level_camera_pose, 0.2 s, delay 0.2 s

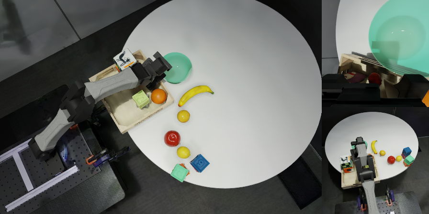R -82 1084 404, 7 88 47, 70 29 -66, 59. Camera 1123, -1 97 24, 100 1 0
R480771351507588547570529434059

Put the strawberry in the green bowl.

R479771351507588547569530434059
